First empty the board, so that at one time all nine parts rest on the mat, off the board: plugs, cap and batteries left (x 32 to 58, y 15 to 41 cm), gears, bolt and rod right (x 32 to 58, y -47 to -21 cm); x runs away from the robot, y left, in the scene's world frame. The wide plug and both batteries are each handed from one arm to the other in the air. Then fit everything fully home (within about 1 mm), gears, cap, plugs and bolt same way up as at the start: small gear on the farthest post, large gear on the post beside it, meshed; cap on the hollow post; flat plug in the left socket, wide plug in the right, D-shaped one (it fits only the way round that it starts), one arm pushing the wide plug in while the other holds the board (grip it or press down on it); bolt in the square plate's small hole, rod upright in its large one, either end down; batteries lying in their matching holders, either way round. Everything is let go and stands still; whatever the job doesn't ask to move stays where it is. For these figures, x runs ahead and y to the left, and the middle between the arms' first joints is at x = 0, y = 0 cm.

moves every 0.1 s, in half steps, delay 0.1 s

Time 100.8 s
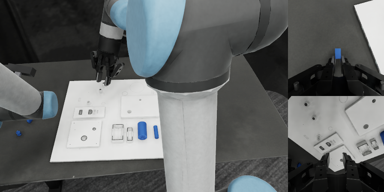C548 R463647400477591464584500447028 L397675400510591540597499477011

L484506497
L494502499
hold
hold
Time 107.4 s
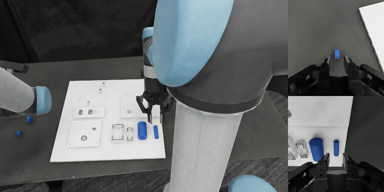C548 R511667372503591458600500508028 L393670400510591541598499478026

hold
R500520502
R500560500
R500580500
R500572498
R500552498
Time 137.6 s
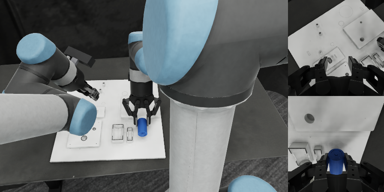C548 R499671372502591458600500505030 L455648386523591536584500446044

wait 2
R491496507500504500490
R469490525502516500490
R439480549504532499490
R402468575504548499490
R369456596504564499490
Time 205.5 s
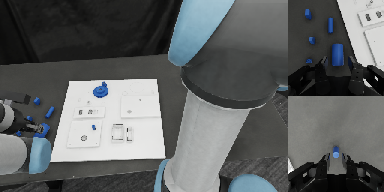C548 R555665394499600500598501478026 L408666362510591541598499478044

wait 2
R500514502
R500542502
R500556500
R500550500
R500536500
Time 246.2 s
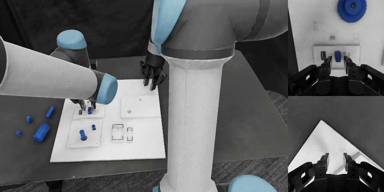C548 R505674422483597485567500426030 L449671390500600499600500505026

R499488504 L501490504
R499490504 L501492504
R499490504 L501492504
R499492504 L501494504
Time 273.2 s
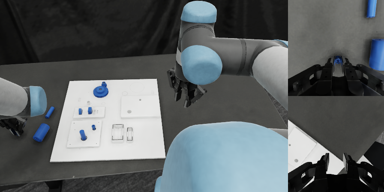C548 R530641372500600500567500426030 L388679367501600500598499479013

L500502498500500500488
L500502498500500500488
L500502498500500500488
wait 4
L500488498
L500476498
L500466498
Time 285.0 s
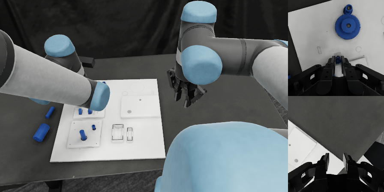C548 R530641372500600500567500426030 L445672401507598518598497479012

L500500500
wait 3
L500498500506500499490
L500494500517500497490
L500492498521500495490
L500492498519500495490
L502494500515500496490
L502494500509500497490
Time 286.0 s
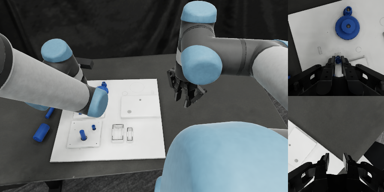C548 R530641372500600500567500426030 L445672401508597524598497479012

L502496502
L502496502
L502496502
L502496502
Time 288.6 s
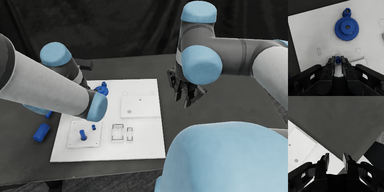C548 R530641372500600500567500426030 L445673401509596528598497479012

hold
L500502500
hold
L500502502
L501502504
L501502504
L501502504
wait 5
L500502502495500503490
L500502502489500504490
L502502502485500506490
L502502502483500507490
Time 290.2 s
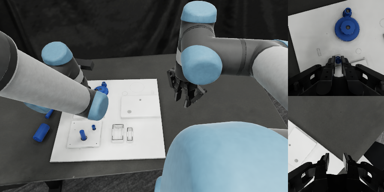C548 R530641372500600500567500426030 L446673401508596525598497479012

L502502502481500507490
L502502502479500507490
L501502504478500509490
L501502504478500509490
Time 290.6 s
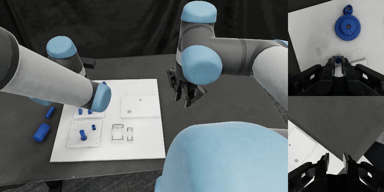C548 R530641372500600500567500426030 L446674402506598518598498479012

L502502502485500506490
L500502502489500504490
hold
hold
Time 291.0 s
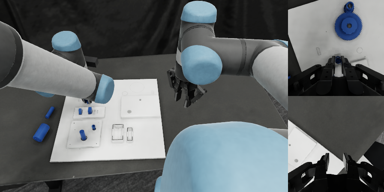C548 R530641372500600500567500426030 L446674402503599510598499479012

hold
hold
L500502502500500500515
L500502502500500500515
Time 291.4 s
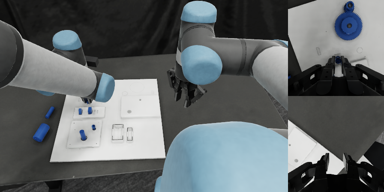C548 R530641372500600500567500426030 L446674402503600509598499479012

L500502502500500500515
L500502502500500500515
L502500502500500500506
hold
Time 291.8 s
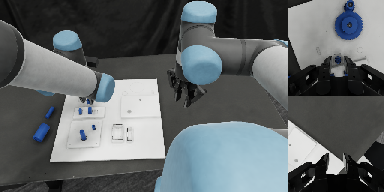C548 R530641372500600500567500426030 L446675402502600509598500479027

L502496502
L502496502
L502496502
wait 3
L500486500
L500474500
L500464500
L500456500
L500452500
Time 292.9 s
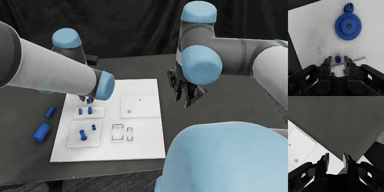C548 R530641372500600500567500426030 L446672402502600509598500479027

L500450500
L500458500
L500470500
L500482500
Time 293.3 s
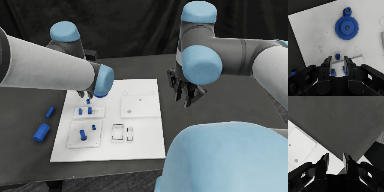C548 R530641372500600500567500426030 L446667402502600509598500479027

L500490500
L500494500
hold
hold
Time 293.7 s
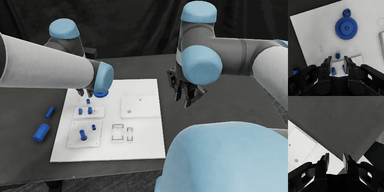C548 R530641372500600500567500426030 L446665402502600509598500479027

hold
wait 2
L452514494498500502500
L349540471489500504500
L255564437483500505500
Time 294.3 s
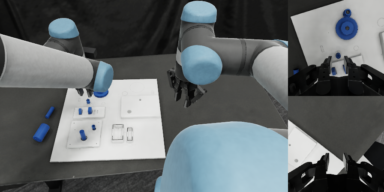C548 R530641372500600500567500426030 L444665402502600509598500479027

L275560436483500503500
L288560424481500503500
L358544440486500500500
L410532457490500500500
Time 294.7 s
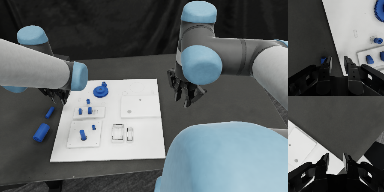C548 R530641372500600500567500426030 L418671396501600503598500479027

L450522471494500499500
L475514482
L488512488
L493510491
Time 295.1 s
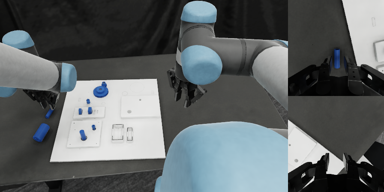C548 R530641372500600500567500426030 L410673393501600501598499479027

L497508491
L499506494
L501504496
hold
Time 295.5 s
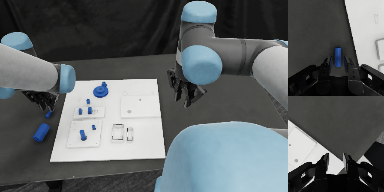C548 R530641372500600500567500426030 L409674392501600500598499479027

hold
hold
L502498502
L502498502
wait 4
L500508502
L500526502
L500536502
L500532500
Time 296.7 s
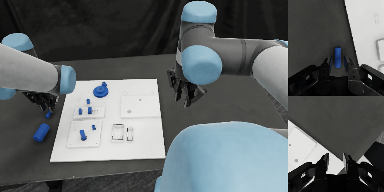C548 R530641372500600500567500426030 L410675392501600500598499479027

L500524498
L500516498
L498510498
L498506498
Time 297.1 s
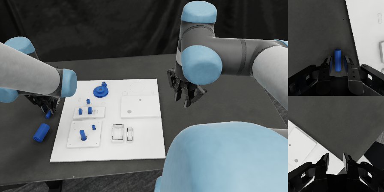C548 R530641372500600500567500426030 L410678392501600500598499479027

L498504498
hold
hold
hold
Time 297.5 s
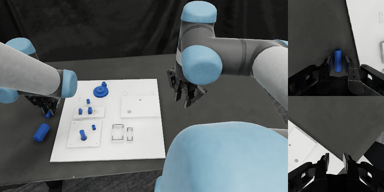C548 R530641372500600500567500426030 L410679392501600500598499479027

hold
L500500500500500502490
L500500500500500502490
L500500500500500500473
L502500500500500500474
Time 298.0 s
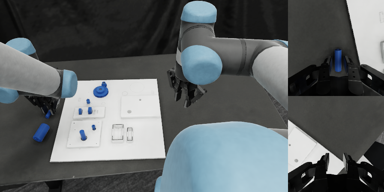C548 R530641372500600500567500426030 L409679392501600500598499479022

L502500500500500500483
L502500500500500500484
L502498500500500500487
L502498500500500500487
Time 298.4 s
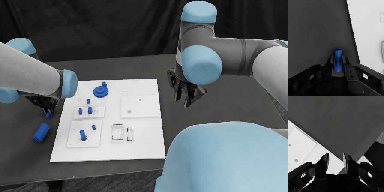C548 R530641372500600500567500426030 L409679392500600500598500479014

L502498500500500500487
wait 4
L500486500
L500474500
L502462500
L502454502
L501448504
L501444506
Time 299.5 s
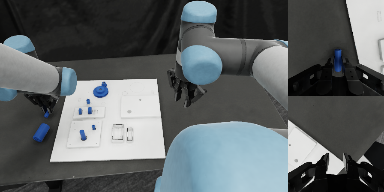C548 R530641372500600500567500426030 L409676391500600499598500479014

L501448506
L501458506
L501470506
L501480506
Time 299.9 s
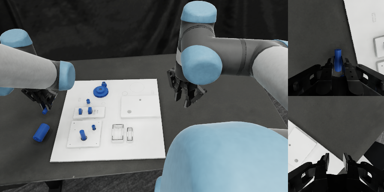C548 R530641372500600500567500426030 L409671391500600499598500479014

L501486508
L501490508
L501492508
L501494506
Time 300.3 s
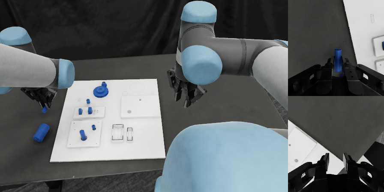C548 R530641372500600500567500426030 L409669391500600499598500479014

L501496504
hold
hold
hold
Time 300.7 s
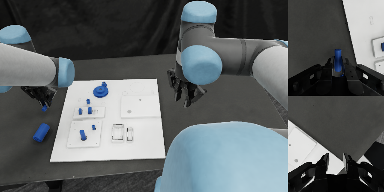C548 R530641372500600500567500426030 L410668392500600500598500479014

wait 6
L507502497
L531502499500496500490
L565502499500494500490
L606502495500490500490
L648500490500488500490
L684500480500484500490
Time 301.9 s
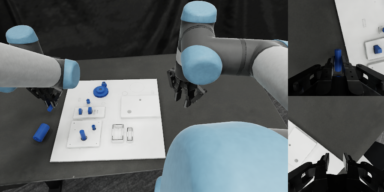C548 R530641372500600500567500426030 L417669392500600500598500481014

L712498468500482500490
L731498451500480500490
L738500434500478500490
L737500418500478500490
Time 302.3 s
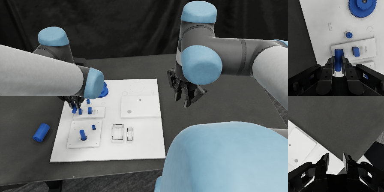C548 R530641372500600500567500426030 L441668389500600500599500488014

L727500404500478500490
L710500397500480500490
L686500393500480500490
L657502398500482500490
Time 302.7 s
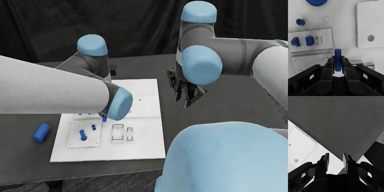C548 R530641372500600500567500426030 L469668379500600500600500497014

L624502411500486500490
L588502432500490500490
L556500455500494500490
L531500473
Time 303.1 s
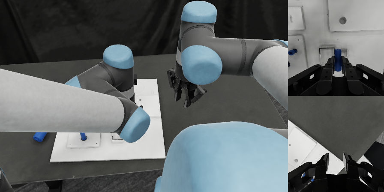C548 R530641372500600500567500426030 L485669368500600500600500503014

L514500486
L505500493
hold
hold
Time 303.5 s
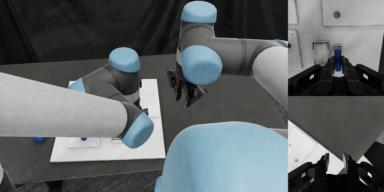C548 R530641372500600500567500426030 L488669366500600500600500504014

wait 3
L500504502
L500510502
L500512500
L500516500
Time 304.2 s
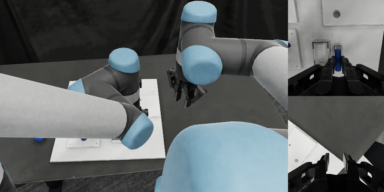C548 R530641372500600500567500426030 L488669365500600500600500504014

L498516500
L498518500
L498516500
L498514500
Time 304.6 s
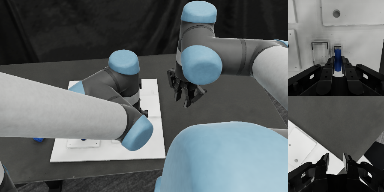C548 R530641372500600500567500426030 L488670366501600500600499504014

L498512500
L498512500
L498512500
L498512500
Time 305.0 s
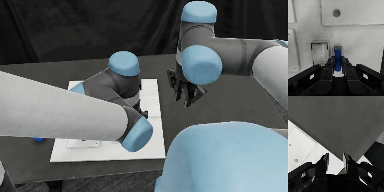C548 R530641372500600500567500426030 L488671365501600500600499504014

L500512500
L500512500
L498512500
L498510500
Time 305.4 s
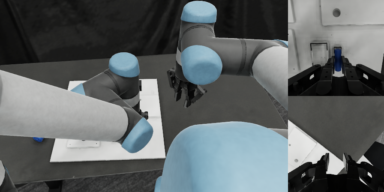C548 R530641372500600500567500426030 L488672366501600500600499504014

L498510500
L498510500
L498508500
L498510500
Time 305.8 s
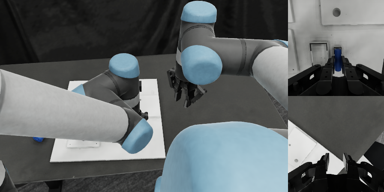C548 R530641372500600500567500426030 L488673365501600500600499504014

L500510500
L500510500
L500512500
L500510500
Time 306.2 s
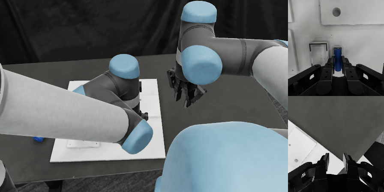C548 R530641372500600500567500426030 L488674366501600500600499504014

L498508500
L498506500
L498506500
L498504500
hold
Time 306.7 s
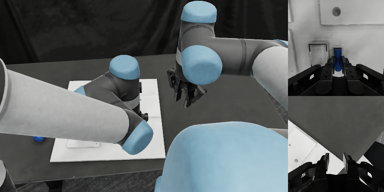C548 R530641372500600500567500426030 L488674366500600500600500504014

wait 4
L500502500
hold
L500504500
L500504500
hold
hold
L500502500500500500515
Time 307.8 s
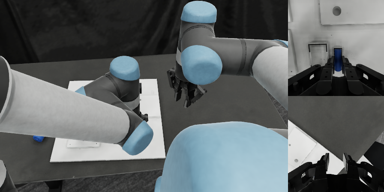C548 R530641372500600500567500426030 L488675365500600500600500504014

L500502500500500500515
L500500500500500500515
L500500500500500500515
L500500500500500500507
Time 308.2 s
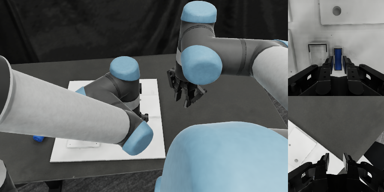C548 R530641372500600500567500426030 L488675365500600500600500504025

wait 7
L500488500
L500476500
L500464500
L502454502
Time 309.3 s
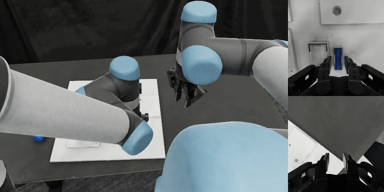C548 R530641372500600500567500426030 L488675365500600499600500504028

L502448502
L504446503
L503456505
L503464505
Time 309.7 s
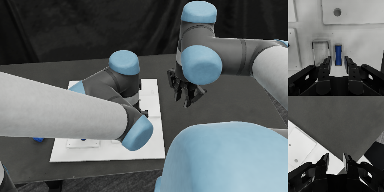C548 R530641372500600500567500426030 L488670365500600499600500504028

L503470505
L503472505502500498516
L503472505502500498516
L503478505502500498516
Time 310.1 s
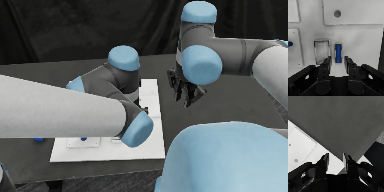C548 R530641372500600500567500426030 L488667365500600499600500504029

L503482505502500498515
L505486505
L505490505
L505492505
